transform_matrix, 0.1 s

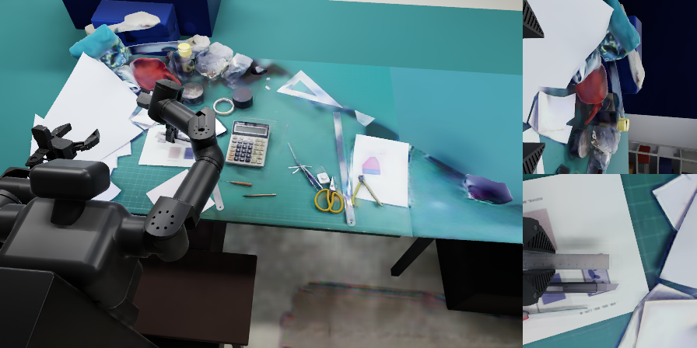R 575 -43 45, 4 17 -98, 97 -23 0, 18. L 481 223 200, 95 -17 -28, -16 -99 3, 108. Camera -351 -492 1257, 54 5 -84, 9 -100 0
right matrix: 0.226 0.973 0.043 0.575 0.958 -0.230 0.170 -0.043 0.176 0.002 -0.984 0.045; gripper: 0.018
left matrix: 0.277 -0.165 0.947 0.481 -0.022 -0.986 -0.165 0.223 0.961 0.025 -0.277 0.200; gripper: 0.108

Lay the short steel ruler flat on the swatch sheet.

right matrix: 0.227 0.973 0.040 0.574 0.958 -0.231 0.169 -0.044 0.174 -0.001 -0.985 0.043; gripper: 0.000
